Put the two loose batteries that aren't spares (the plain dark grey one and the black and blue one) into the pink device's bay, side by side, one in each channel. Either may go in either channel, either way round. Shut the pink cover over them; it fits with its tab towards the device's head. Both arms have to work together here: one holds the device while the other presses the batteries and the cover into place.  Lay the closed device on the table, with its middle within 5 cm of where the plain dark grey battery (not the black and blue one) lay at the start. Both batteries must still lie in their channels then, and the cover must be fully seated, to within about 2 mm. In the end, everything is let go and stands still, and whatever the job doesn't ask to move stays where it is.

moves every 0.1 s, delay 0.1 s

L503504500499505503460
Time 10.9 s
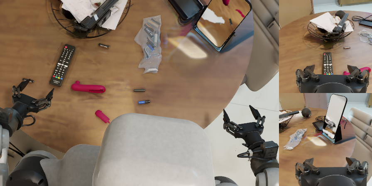C576 R584788312485556582599503516090e584723161 L420790332528559576593503464090e404747189

L506508501499510505460
L509513501498514507466
L509517500498517508485e458479519
L510517501499518508495e457477522
L509519500499518507500
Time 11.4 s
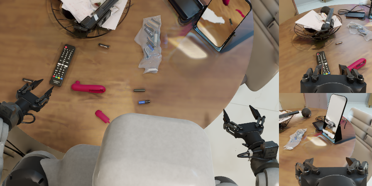C576 R584788312485556582599503516090e584723161 L424795333537563568582512444045e391742195

L510518500500519506500
L509518500500518506500
L509517501501518506500
L510516502502519505500
L509516502503519504500
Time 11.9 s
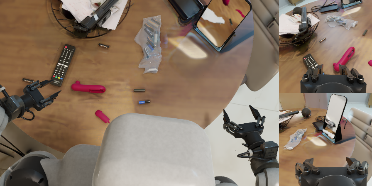C576 R584788312485556582599503516090e584723161 L430803333551567553556521420045e376735209

L508516502503518503500
L508517502504518503500
L509517502505518503500
L509517502505518502500
L509516502505518501500
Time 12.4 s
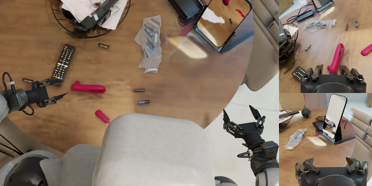C576 R584788312485556582599503516090e584723161 L436810334564566539524531408045e368733223

L503511502503510501500
L502510501503509500500
L506509501504511499500
L504510503504510500500
L502506502502506500500
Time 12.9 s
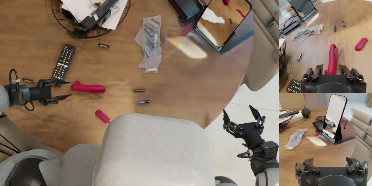C576 R584788312485556582599503516090e584723161 L440816334572563528503538408045e365733234

L501505502502504500500
L502505502503505499500
L503505501503506499500
L502505502503506500500
L502505502503505500500
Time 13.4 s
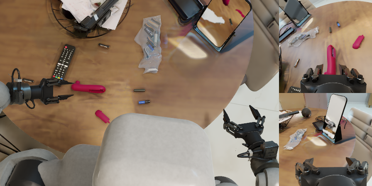C576 R584788312485556582599503516090e584723161 L442818334576561524494543410045e365735238

L502505502503505500500
L502503501501503500500
hold
hold
hold
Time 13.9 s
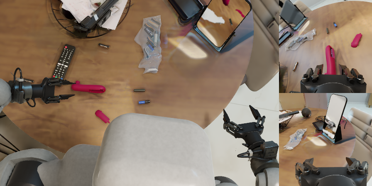C576 R584788312485556582599503516090e584723161 L442820335577560521489545412045e366737241

hold
L503509504
L507517507500501500500
L511521508
L512521509
L511516507
L510510505
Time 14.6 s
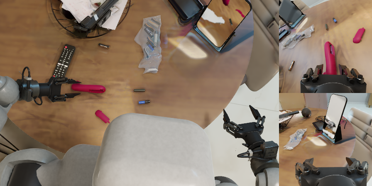C576 R584788312485556582599503516090e585723161 L447828338577560520488545412045e369746243

R497502504499498497460 L506504503500500499460
R495503508499495493460 L502501500500500499460
R488503515498490489460 L500501500500500500467
R485506518497488487462 L500500500500500500471
R483504521498486486475 L500500500500500500471
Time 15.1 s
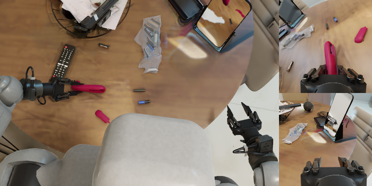C576 R583791315486561578597492524043e593724166 L449830339578560520488545412030e371749244

R482505521497486486486e553492541 L500500500500500500471
R482505521497486486500e556488548 L502492500497498499490
R479507519497484486500 L505484501494497498490
R479508518497484486500 L510484502490495497490
R480508517496484486500 L514489502486492496490
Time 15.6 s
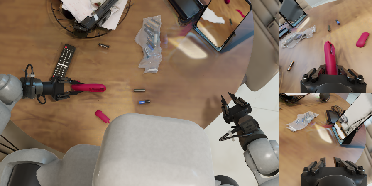C576 R576795324485569571584471546024e617721187 L450827339578560519493538408030e371748245

R479508516496484487500e542474570 L517492502485491495490
R479508516496484487500e538466577 L517493502485491494490
R476512511494482487500 L516494503484491495490
R475511511494482488500 L516495503484491495490
R476511511494483488500 L516496503485492495490
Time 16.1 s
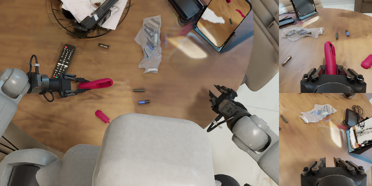C576 R566800331483579560561461569024e634709221 L457824339580559515511509401030e373752248

R475512510494482488500 L516498502484492496490
R473513508494481489500 L516498503484491496490
R472513507494481489500 L516498503484491496490
R470514506494482490500e469462581 L515499503483491496490
R469514505493482491500e461463577 L515498503484491496490
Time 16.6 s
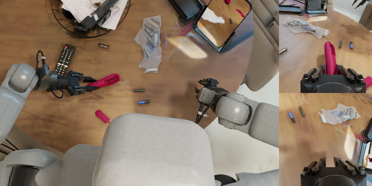C576 R554806335483588545532462587024e632689262 L465823340581557510528477407030e378758252

R470515503492481491500 L516499503484492496490
R468514504492482493500 L516500503484492496490
R465515501492483495500e448477557 L515500503485492497490
R465515499492485495500e443478553 L513501503485492497490e504503510
R477511498494489495500 L510500503490495497490e499498510
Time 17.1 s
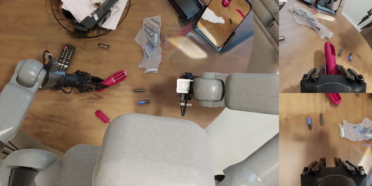C576 R537813336481595525501474597024e613676293 L473823341583555506539449423030e383763256

R475510495494492497500 L506502502491496499490
R471512488491494499500e460495528 L508502501489495499490
R468512487491494499500e456495528 L510501502490495498490
R482509493495496498500 L505502501494497500490
R484507493496498499500 L503503500495498501490e488484515
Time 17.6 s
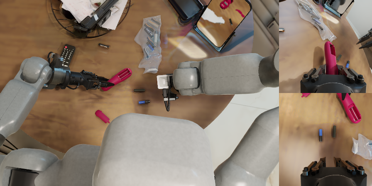C576 R525819331482598510489488599024e594673308 L478824342585553504544435438030e381761261

R484506490495499500500e476498512 L505502499494498499490
R484506491495499500500e474496511 L503502500495498499490
R490505494496499499500 L503502500496498500490e494490511
R492504496 L502501501497499500490e494489511
R491503496498499500500 L502501501498500500490
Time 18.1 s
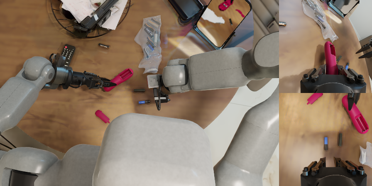C576 R518821328483598502488495599024e585673313 L480825342585553503545429446030e378756267

R493503496e489500505 L501501500498499500490
R493502498498500500500 L502500501e495491508
R496502497 L502500500498499500490e494488511
R495502499499500500500 L501501500
R494502496498499500500 L501500500498499500490
